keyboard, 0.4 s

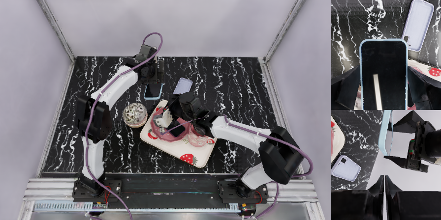R 20 764 509, -63 45 64, -35 -89 29, 2. L -51 803 626, 23 80 56, 97 -20 -12, 75. Camera 959, 0 86 50, 100 0 0

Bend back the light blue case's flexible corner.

R> a15 f16 w13 x1 L> r1 s1 x41
